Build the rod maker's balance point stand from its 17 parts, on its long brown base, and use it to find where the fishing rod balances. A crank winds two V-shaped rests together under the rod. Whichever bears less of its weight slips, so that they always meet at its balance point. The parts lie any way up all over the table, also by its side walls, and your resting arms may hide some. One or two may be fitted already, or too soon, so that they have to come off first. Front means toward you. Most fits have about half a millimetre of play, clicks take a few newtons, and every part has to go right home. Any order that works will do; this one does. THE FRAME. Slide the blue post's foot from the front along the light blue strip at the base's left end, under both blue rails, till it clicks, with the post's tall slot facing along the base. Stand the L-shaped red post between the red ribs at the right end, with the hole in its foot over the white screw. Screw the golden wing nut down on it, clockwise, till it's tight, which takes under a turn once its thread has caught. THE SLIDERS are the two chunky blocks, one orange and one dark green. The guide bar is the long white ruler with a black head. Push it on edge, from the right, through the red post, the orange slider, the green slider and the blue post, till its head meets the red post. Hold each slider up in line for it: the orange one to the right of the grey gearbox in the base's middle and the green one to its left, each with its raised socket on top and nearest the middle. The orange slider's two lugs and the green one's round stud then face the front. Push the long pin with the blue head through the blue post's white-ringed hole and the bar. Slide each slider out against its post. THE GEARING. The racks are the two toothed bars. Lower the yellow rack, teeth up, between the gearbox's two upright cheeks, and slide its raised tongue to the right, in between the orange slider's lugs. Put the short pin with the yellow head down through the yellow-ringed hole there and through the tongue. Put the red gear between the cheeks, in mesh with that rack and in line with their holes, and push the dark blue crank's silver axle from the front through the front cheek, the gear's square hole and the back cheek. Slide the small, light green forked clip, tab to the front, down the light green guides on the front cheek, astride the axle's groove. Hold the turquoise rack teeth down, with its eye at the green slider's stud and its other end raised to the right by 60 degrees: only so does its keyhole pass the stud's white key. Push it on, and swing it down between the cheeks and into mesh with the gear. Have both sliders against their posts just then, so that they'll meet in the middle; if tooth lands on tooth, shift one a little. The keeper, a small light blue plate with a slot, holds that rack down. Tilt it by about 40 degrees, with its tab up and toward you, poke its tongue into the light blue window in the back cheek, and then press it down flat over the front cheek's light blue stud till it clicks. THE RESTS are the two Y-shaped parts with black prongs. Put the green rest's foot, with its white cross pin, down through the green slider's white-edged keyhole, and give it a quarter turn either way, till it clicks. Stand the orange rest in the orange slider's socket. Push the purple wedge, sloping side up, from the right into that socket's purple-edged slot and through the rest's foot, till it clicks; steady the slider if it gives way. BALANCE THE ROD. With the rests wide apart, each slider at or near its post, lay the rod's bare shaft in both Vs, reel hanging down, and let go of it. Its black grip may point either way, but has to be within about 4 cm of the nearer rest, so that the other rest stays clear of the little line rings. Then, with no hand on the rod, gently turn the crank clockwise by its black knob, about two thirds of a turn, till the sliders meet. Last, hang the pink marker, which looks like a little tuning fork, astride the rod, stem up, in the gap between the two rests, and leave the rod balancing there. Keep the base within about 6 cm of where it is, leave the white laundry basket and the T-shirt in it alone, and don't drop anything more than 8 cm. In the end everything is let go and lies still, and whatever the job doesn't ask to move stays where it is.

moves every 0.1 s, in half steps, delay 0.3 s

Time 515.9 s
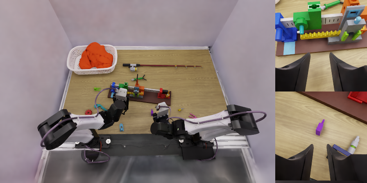C561 R529722328470552580594501535027 L481718359522534592597501477041

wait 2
R500490493499506498500
R501478487496514498500
R495474493495528496500
R490470507496544498500
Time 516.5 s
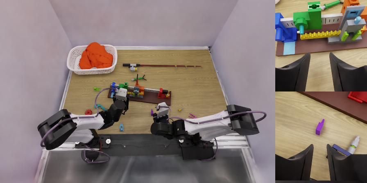C561 R529722328470552580594501535027 L481718359522534592597501477041

R493486522499550496500
R503498528501550494500
R509502530504544495500
R513496525506534498500
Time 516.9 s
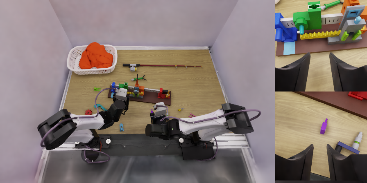C561 R525719327481556581598501522027 L481718359522534592597501477041

R515494524507524500500
R515494524507518500500
R510496527506514498500
R507500527505514497500
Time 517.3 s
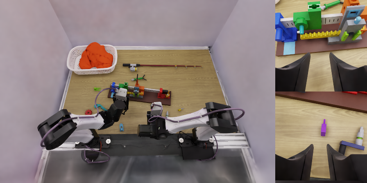C561 R524722329495556583600500507027 L481718359522534592597501477041

R504500527505512497500
R498494521504510499500
R498490518506508501500
R496486515505506504500
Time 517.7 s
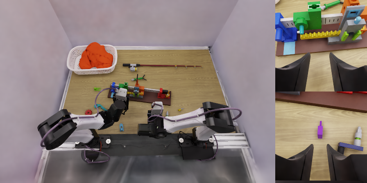C561 R525723331499556583600499502027 L481718359522534592597501477041

R496486515507506503500
R498486514506506501500
R498486514506506501500
R501488512
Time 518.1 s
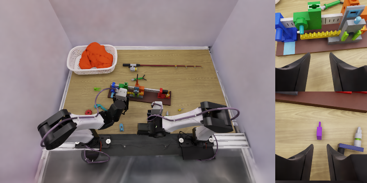C561 R525724331500555583600498501027 L481718359522534592597501477041

R505492507
R507496503
R506498501
hold
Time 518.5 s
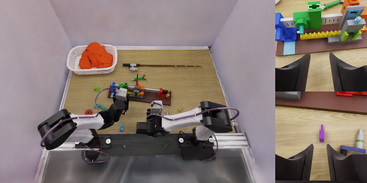C561 R524722333501554584600501499027 L481718359522534592597501477041

hold
hold
hold
hold
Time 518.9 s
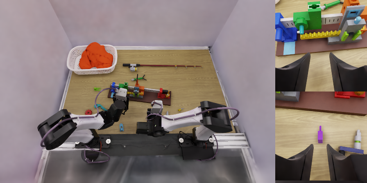C561 R525722333502553585600499498027 L481718359522534592597501477041

R500514510
R498526518
R498528518
R500534517
R498532511
R498530511
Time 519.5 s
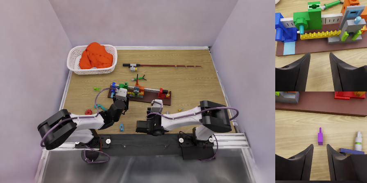C561 R525723336503553585600499496027 L481718359522534592597501477041

R499530508
R499524506
R499524506
R499524506
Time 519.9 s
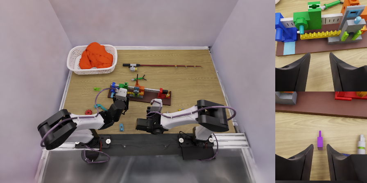C561 R525726338503553585600499496027 L481718359522534592597501477041

R502528506
R501524502
R500520497
R499514496
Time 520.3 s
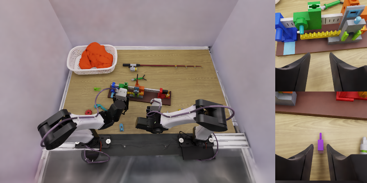C561 R525728340503552585600499497027 L481718359522534592597501477041

R501514494
R503514493
R503514493
R503512493
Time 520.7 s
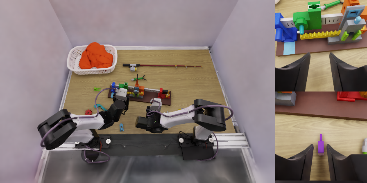C561 R525729340503552585600500497027 L481718359522534592597501477041

R499508496
R497506495
R497506495
R498504497
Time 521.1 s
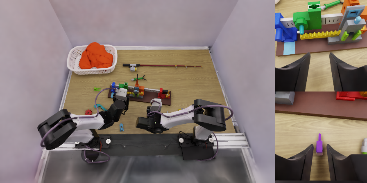C561 R525730340503552585600499498027 L481718359522534592597501477041

hold
hold
hold
hold
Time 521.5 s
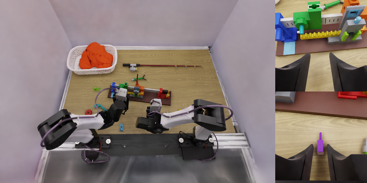C561 R525730340502553585600499498027 L481718359522534592597501477041

R503500500500500500472
R503500500500500500472
R502500499500500500483
R500498500500500500489
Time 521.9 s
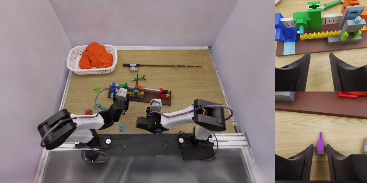C561 R525731340502554584600499498018 L481718359522534592597501477041

R500498500500500500489
R500498500500500500489
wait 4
R500490500
R502484499
R502476499
R500468500
R496470501
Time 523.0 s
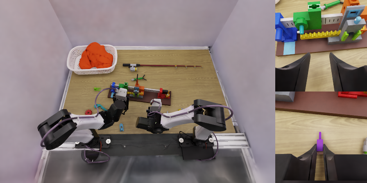C561 R525731340502554584600499499012 L481718359522534592597501477041

R491474501
R488480501
R487482502
R487482502
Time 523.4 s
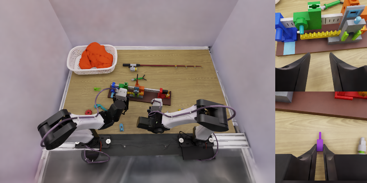C561 R527729339503554584600497499012 L481718359522534592597501477041

R485482503502500506490
R487484502502500506490
R491488501
R497494500
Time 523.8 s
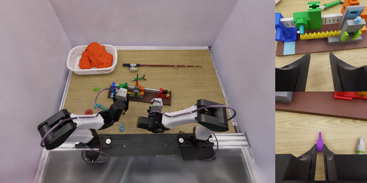C561 R526728339503554584600497499012 L481718359522534592597501477041

hold
hold
hold
hold
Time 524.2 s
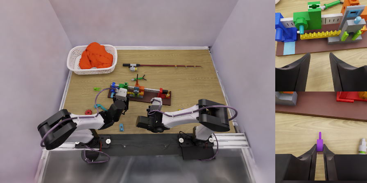C561 R525727339502554584600499499012 L481718359522534592597501477041

hold
R498484504497500500490
R496468505
R494452509480496497490
R497450510467490492490
R503464510455482488490
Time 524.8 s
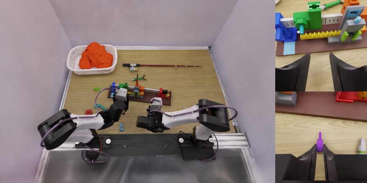C561 R525725340502554584600499499012 L481718359522534592597501477041

R505484504449474487490
R503504498447464488490
R494510495448456493490
R483508497451450500490
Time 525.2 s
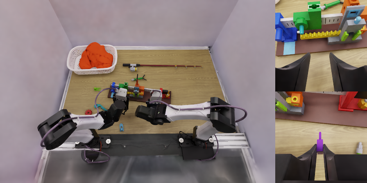C561 R523716344499565576600501500012 L481718359522534592597501477041

R474500501457446509490
R467494506463442517490
R459488512470440524490
R451482518480436531490
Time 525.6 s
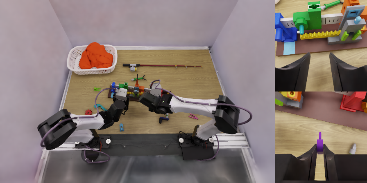C561 R525716346491581558599500515012 L481718359522534592597501477041

R446474524488436538490
R445470529497434541490
R446466534502434545490
R448464537511434546490
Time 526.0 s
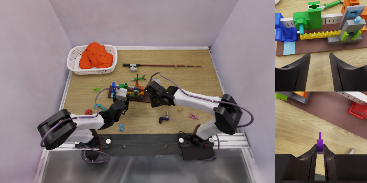C561 R524716348474588541593512534012 L481718359522534592597501477041

R452464539516436547490
R456464541522438545490
R461468538527440545490
R467474536532442541490
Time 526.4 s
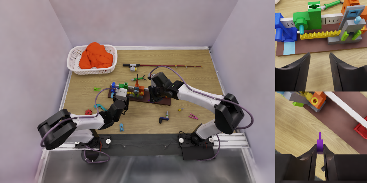C561 R522713354454583533582525552012 L481718359522534592597501477041

R471480535533442540490
R474482533538444539490
R476484535541446540490
R480486531542448539490
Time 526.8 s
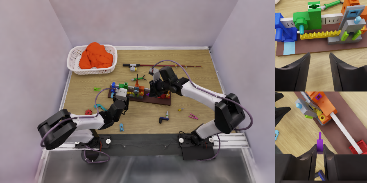C561 R520708362433568528562531572012 L481718359522534592597501477041

R480484531547448538490
R481484528548450537490
R481484526553452536490
R473492521554454535490
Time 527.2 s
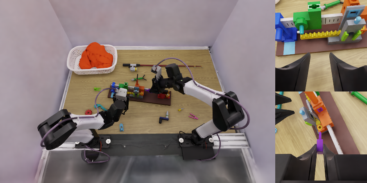C561 R521706368419554525544526586012 L481718359522534592597501477041

R470496516553456533490
R470496509543464529490
R470494502532470521490
R473492497524478517490
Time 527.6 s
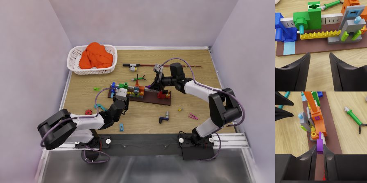C561 R519707374410539521527513595012 L481718359522534592597501477041

R473496493518482514490
R471504491514484512490
R471510486511484512490
R471512484509484509490
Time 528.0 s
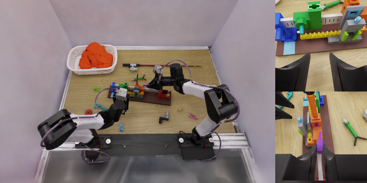C561 R517706376407531519521503598012 L481718359522534592597501477041

R475510479506484508490
R479508478505486507490
R483506480505486507490
R485508479503486508490
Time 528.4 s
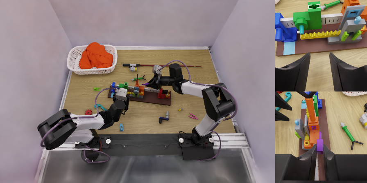C561 R515707377406529519520500598012 L481718359522534592597501477041

R485508479503486508490
R485508479502486506490
R488508479502488506490
R491502487502492503490
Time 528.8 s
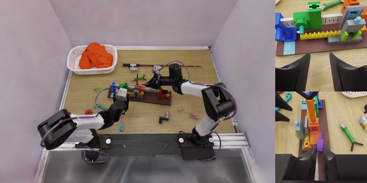C561 R515707377406528518519499598012 L481718359522534592597501477041

R495498493502496503490
R497496500
hold
hold
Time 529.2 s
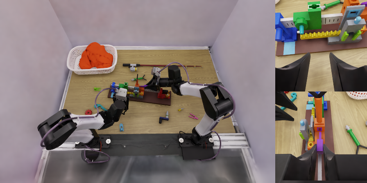C561 R513708374404526513514499599012 L481718359522534592597501477041

hold
R503504500
hold
hold
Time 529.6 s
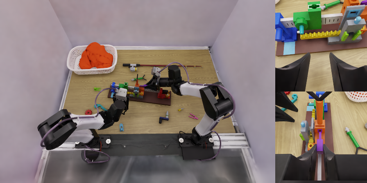C561 R513707374404525513513499599012 L481718359522534592597501477041

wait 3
R498506501
R496508501
R493510500
R488510501497502500490
R491504501
R495500506
R497500507
R499500508
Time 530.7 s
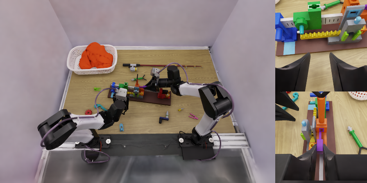C561 R512709374404526512512500599012 L481718359522534592597501477041

R499500508
R499498506
R499498506
R499500506
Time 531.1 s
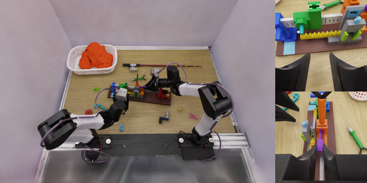C561 R511709374404526512513501599012 L481718359522534592597501477041

R501500504
hold
hold
hold
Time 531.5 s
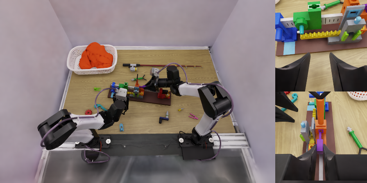C561 R511709374404526513514500599012 L481718359522534592597501477041

hold
R496500501
R494500502
R490500503
R485498503
R482498503
R480498502
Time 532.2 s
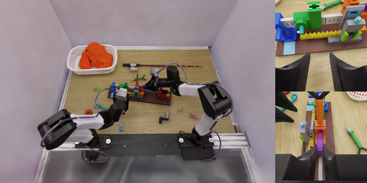C561 R511709374404525514514500599012 L481718359522534592597501477041

R485498503
R490498503
R494498502
R496498501
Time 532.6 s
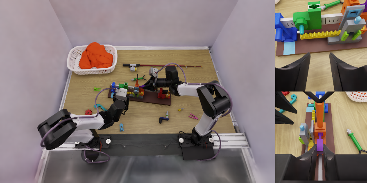C561 R509709375404525514514499599012 L481718359522534592597501477041

R496498501
R496498501
hold
hold
hold
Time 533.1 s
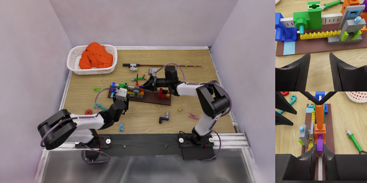C561 R508709375404525514514499599012 L481718359522534592597501477041

hold
hold
R497500500
R493500500
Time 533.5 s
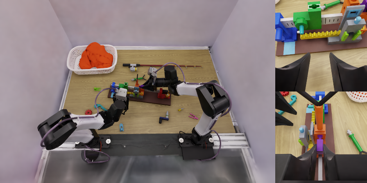C561 R508709375404526514514500599012 L481718359522534592597501477041

R488498501
R484498502
R484498502
R482498503
R483496500503498500490
R483490500504498502490
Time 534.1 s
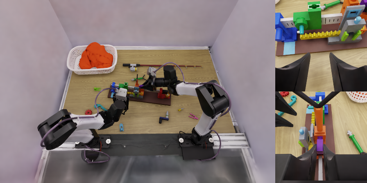C561 R507709375404526514514500599012 L481718359522534592597501477041

R483486497508496504490
R483480497509494506490
R483480497509494506490
R483482497509494506490
